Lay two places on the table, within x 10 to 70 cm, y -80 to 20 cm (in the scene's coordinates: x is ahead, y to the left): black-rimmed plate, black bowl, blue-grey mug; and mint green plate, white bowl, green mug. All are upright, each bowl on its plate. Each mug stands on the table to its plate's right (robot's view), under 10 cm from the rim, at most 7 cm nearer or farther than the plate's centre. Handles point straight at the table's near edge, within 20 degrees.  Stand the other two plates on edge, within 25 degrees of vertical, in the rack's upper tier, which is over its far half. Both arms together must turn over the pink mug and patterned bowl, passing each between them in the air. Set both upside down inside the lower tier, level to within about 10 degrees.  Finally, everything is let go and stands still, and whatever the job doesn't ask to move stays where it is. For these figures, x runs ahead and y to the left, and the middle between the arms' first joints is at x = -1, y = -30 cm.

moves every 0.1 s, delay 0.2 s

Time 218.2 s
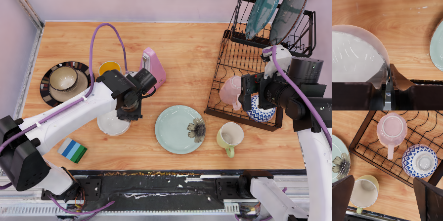C568 R573649323485575565596495527086 L478676313497597523598507482004

L542487482497558501497
L543488483499559500497
L543489484500559499497
L543490484501559498497
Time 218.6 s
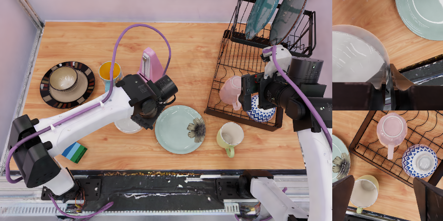C568 R573649323485575565596495527086 L492673306509598518574506433004

L544494485502559497497
L546498485502559496497
L543503487503556495497
L543506490504554493497
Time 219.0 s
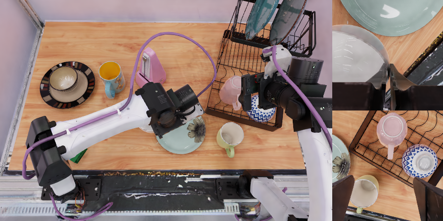C568 R573649323485575565596495527086 L505672300517598509528504404004

L536512494504544492497
L532517497504535491497
L524524500503523492497
L516531502503514494497
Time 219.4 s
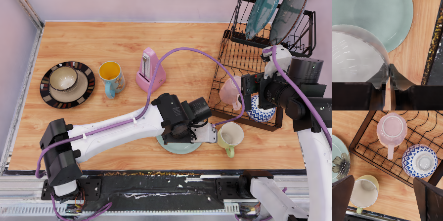C568 R573649323485575565596495527086 L514676296523597501483505402004

L513527502502508495497
L513519503502505495497
L515512503502503494497
L514510503502503494497
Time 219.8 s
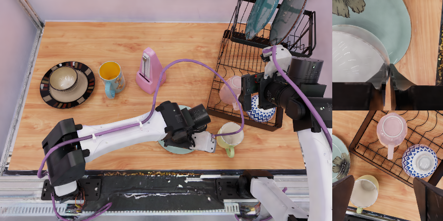C568 R573649323485575565596495527086 L514686295522597499474505403004

L512507501501503495497
L510505501501503496497
L509501501501502496497
L509500501501502496497
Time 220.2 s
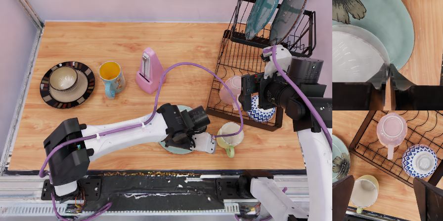C568 R573649323485575565596495527086 L515688296524597500474506404004

L508500500501502497497
L508500500501502497497
L507500500501502497497
L504500501
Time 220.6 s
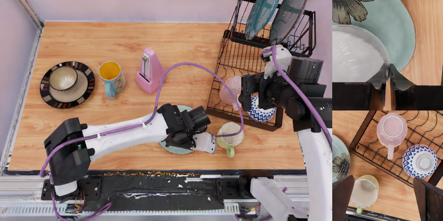C568 R573649323485575565596495527086 L516688296525597500474507404004

L502500500
hold
hold
L500499500500500500527
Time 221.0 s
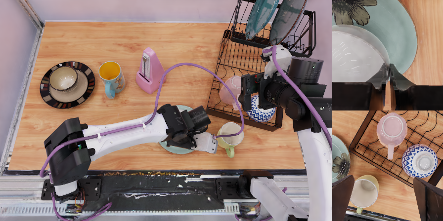C568 R573649323485575565596495527086 L517689296527596500473508404004

L500499500500500500527
L500499500500500500523
hold
L498499499
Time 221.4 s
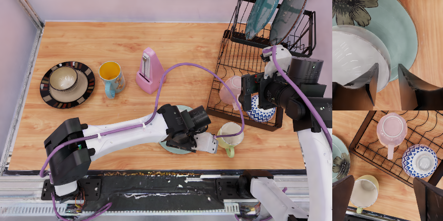C568 R573649323485575565596495527086 L518689297528596501472509404030

L498499499
L498499499
L498499500
hold
L498489498
L498480497
L497463496
L497448495
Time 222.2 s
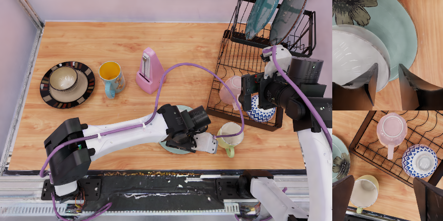C568 R573649323485575565596495527086 L517688296526597500472508404030

L484438490
L469434485
L454436480
L447441479
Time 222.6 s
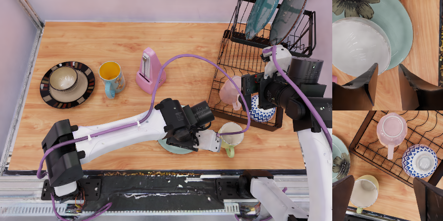C568 R573649323485575565596495527086 L515674295528596500471509405030

L453455481
L459470484499498503500
L473488489498498504500
L484499494498498505500
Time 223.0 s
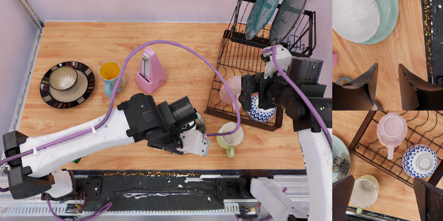C568 R573649323485575565596495527086 L504658290531595502471511405030

L491504497498498504500
L494504498499498503500
L496504499
L496504499
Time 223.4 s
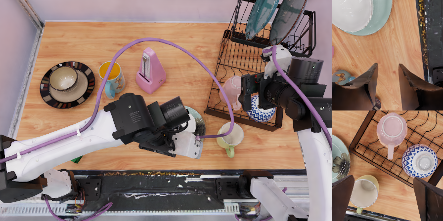C568 R573649323485575565596495527086 L500655288529596501471509405030

L497503499
L498502499
hold
hold
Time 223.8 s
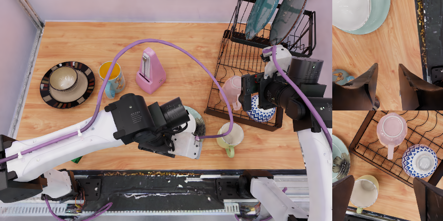C568 R573649323485575565596495527086 L499656287528596500472508404030

hold
hold
R498508494495500499460
R497516488491500498460
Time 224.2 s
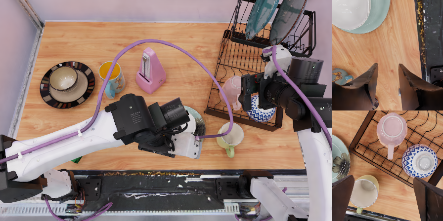C568 R573649323485575565596495527086 L499656287527596501473508404030

R495532473481499495460
R493546459472498492483
R495558448466498489488
R500562442464498487500
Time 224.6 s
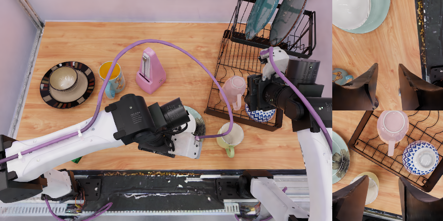C568 R572653319487580558596495529034 L499656287527596501473508404030

R505554453472500488500
R506544467481501491500
R506527481489502494500
R504515489494502497500
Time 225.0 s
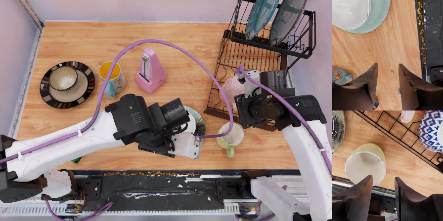C568 R571669306494594533594494534031 L499656287527596501473508404030

R502506495497501498500
R501505496498501498500
R501505496498501498500
R501505496498501498500
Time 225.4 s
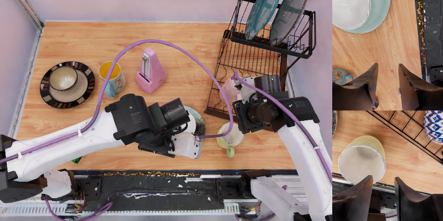C568 R572671305496595530594493533031 L499656287527596501473508404030

R501505496
R500503497
R500502498
hold
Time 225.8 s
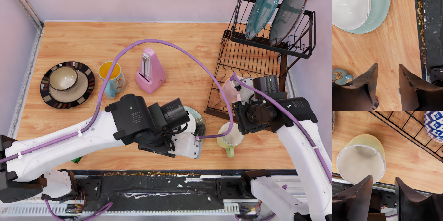C568 R572672304498596529594492533031 L499656287527596501473508404030

hold
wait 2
R500509500
R499519500
R500525500
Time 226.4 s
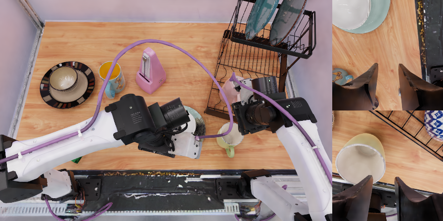C568 R572673304498596529594492533031 L499656287527596501473508404030

R500524503
R500520507503500501500
R500518509504500501500
R500510509504500501500
